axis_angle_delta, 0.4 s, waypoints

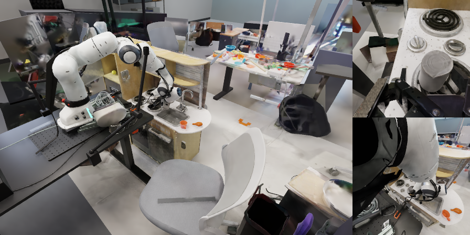R 527 -34 50, -16 80 -58, 98 18 -1, 76. Camera -317 -1081 903, 60 54 -60, 67 -74 1

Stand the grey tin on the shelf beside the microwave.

position: 0.6 0.8 0.1; rotation: 0.27 -0.28 -0.92 2.3; gripper: 7.6
